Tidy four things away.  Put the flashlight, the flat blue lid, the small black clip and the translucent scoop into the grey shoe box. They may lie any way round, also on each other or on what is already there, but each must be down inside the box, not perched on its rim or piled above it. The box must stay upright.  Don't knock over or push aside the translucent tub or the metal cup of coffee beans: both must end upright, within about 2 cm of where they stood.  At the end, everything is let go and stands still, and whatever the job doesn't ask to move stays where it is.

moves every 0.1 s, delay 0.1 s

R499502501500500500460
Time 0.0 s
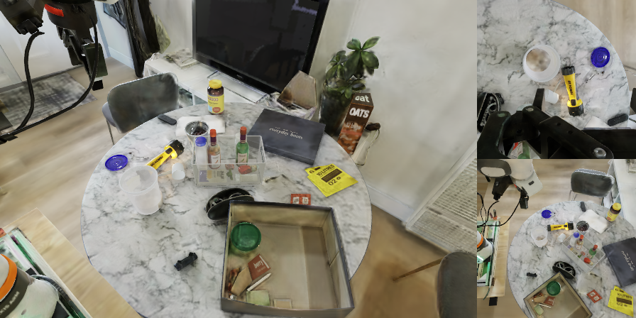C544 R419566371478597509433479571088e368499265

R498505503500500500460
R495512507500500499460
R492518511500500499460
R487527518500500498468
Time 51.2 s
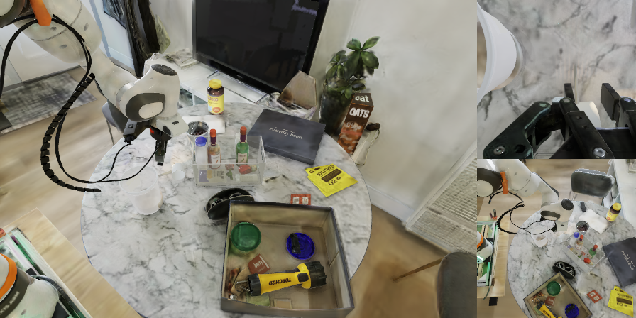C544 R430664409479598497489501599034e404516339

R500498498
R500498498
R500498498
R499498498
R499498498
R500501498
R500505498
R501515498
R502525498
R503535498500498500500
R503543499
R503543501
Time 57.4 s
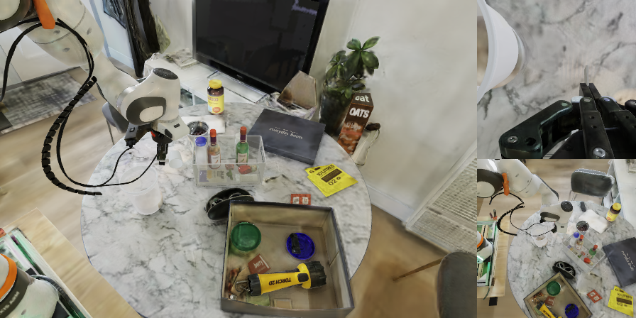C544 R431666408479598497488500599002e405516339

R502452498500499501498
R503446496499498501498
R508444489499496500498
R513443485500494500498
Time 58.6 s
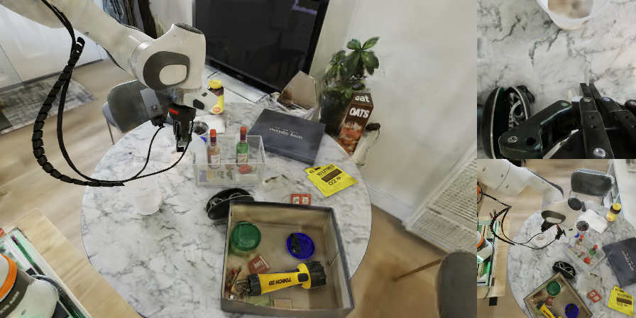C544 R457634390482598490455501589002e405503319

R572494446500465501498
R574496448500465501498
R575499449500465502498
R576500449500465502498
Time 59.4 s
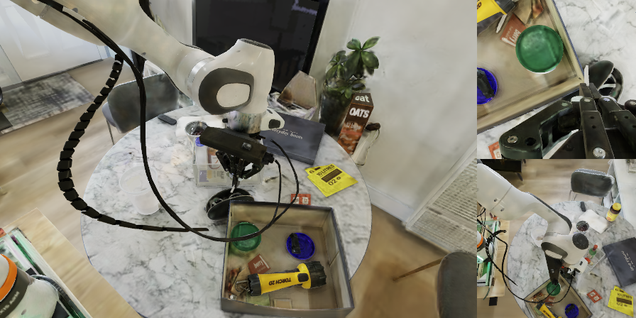C544 R501632354491598480409500542002e417506316

R569518464500470500498
R564525469501473499498
R556535475501476499498
R550541479501479499498
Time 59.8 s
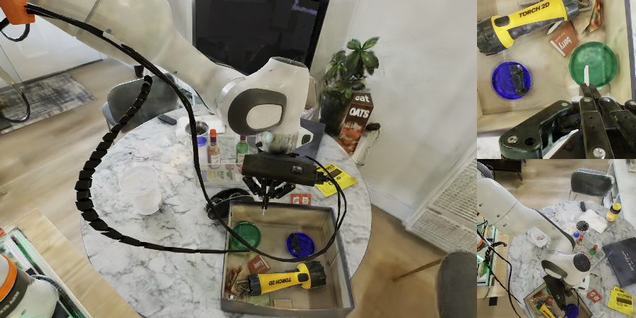C544 R519635340496598478401499516002e425511317

R542549486501483499498
R536554491501485499498
R527558498502489499498
R521560503502492499498
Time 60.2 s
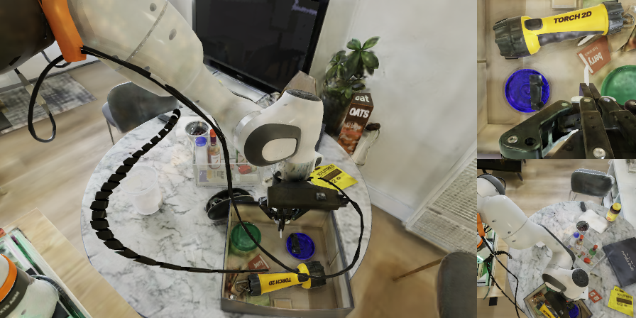C544 R529649332499597477400499501002e434519319

R516557506503495499498
R513553508503496499498
R511545509504497499498
R511539509504498499498
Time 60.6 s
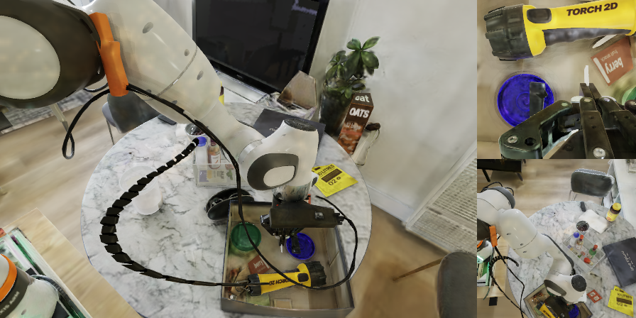C544 R531665331500597475400499496002e441528322

R510531509504498499498
R510526509505499499498
R509520509505499498498
R509516509505500498498
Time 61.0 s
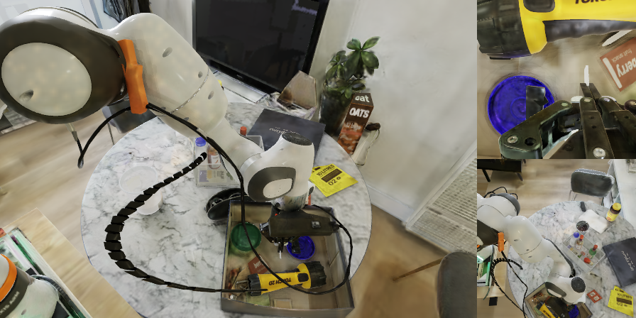C544 R531674331500597475400499495002e444534324

R508513509505500499498
R507512509505500499498
R507511509505500499498
R507511509505500499498
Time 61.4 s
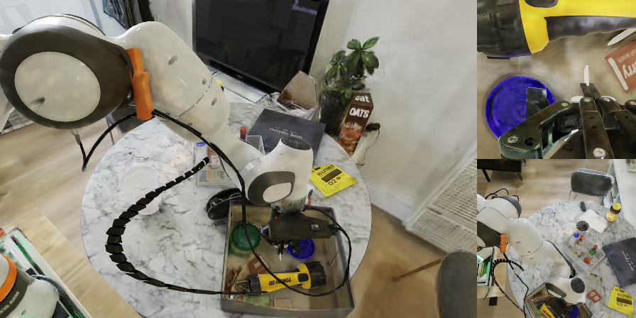C544 R531677331500597475400499495002e445536324

R507511509505500499498
R507510509505500499498
R506508509505500499516
R506507509505500499516
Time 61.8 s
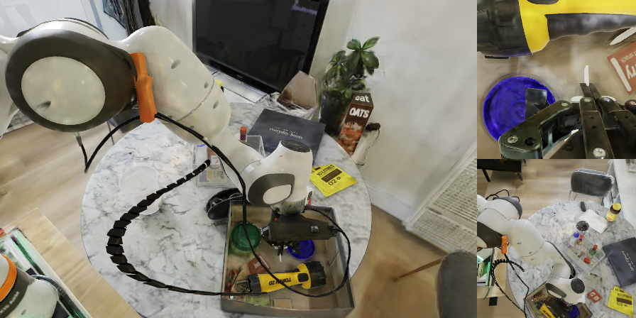C544 R532678331500597475400499494003e446537325

R506506509505500499515
R506505509505501499500
R506505509505501499500
R505505507504500499500
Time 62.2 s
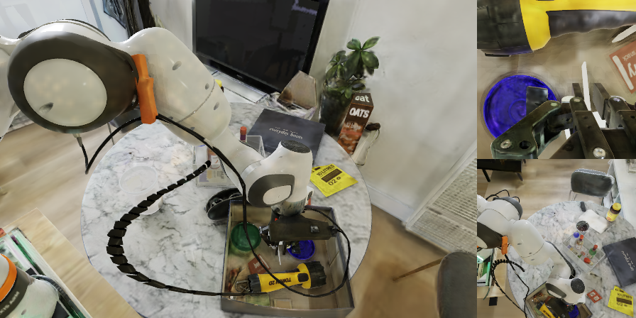C544 R532679332501597476400499495018e446537324

R504504504
R502502502
hold
hold
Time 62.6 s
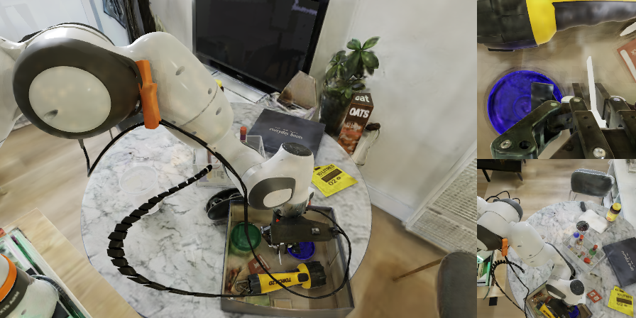C544 R533680333501598479400500495018e447538324

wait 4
R499496499
R499492499
R499481499
R499470499
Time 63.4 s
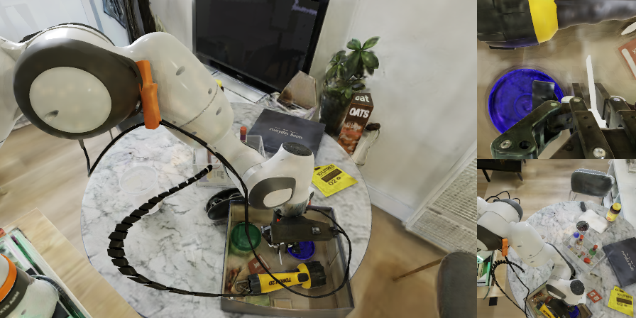C544 R534680334502598479400501494018e447537323

R497453499
R495440497
R490426494498501502540
R487418491498501503540
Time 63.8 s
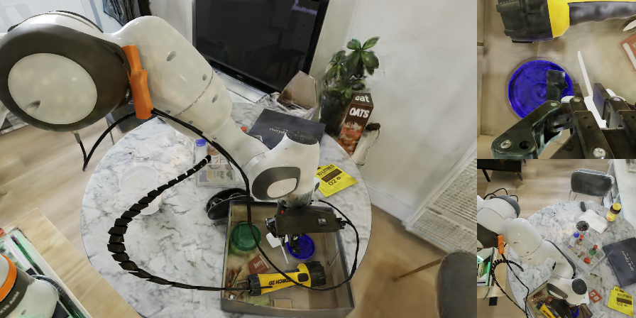C544 R537670336504598481400503494020e445533322

R484418490497500503540
R483421489497500503540
R482433489496500502540
R483444488496499502537
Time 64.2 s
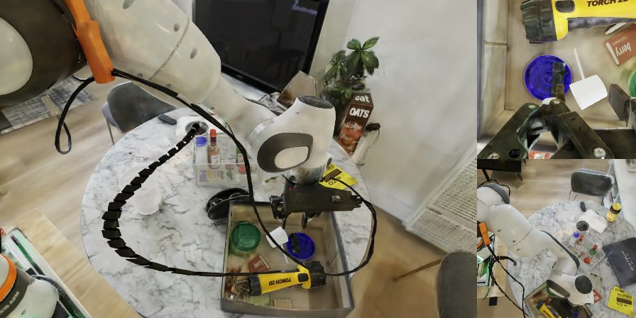C544 R537648336503598483400502495055e438522318

R483459488495499502528
R484470488495499502518
R485481488495500502508
R486489488495500502500
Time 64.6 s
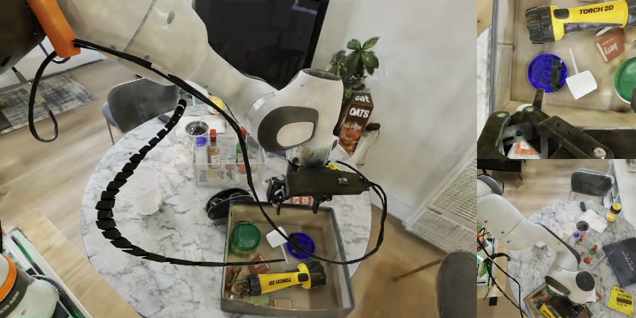C544 R536636337502599483400502495088e434517315

R487493488495500501500
R488494488495500501500
R489493489495500501500
R490492489495500501500
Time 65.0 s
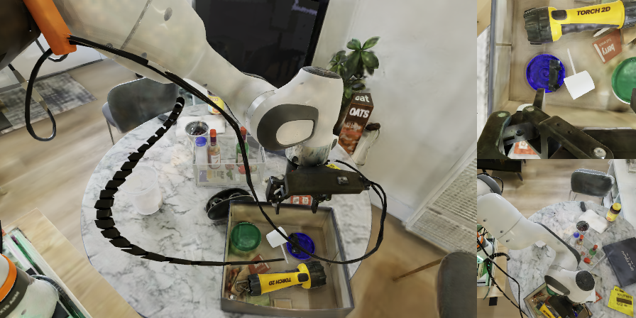C544 R536635336502598482400501495087e433516315

R490493491496500501500
R492494495
R495497497
R498499499
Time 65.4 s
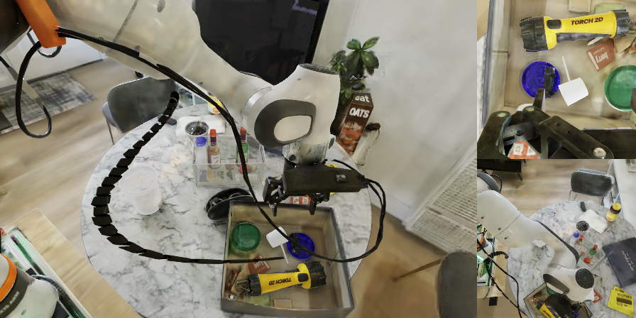C544 R533633334501598479400500494087e431515315

hold
R501501500
R502501501
R502501501
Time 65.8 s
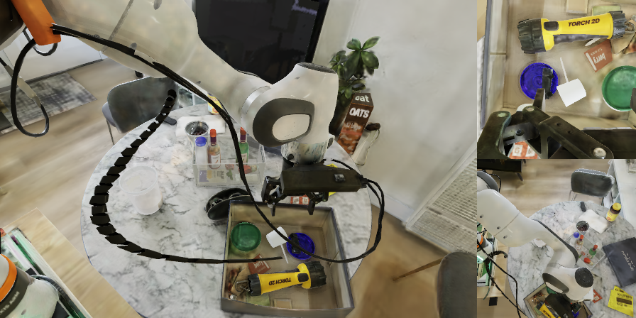C544 R533633333501598479400500495087e431514315

R502501501
R502501501
R502501501
R502501501
R502501501
R502501501
R502501501
R502501501
R502501501
R502501501
R502501501
R502501501
R502501501
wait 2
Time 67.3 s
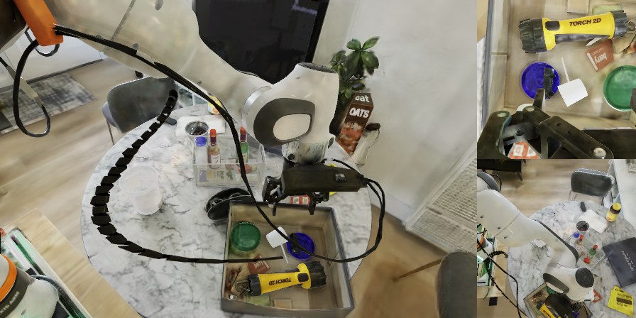C544 R533633334501598478400500495087e431514315

done
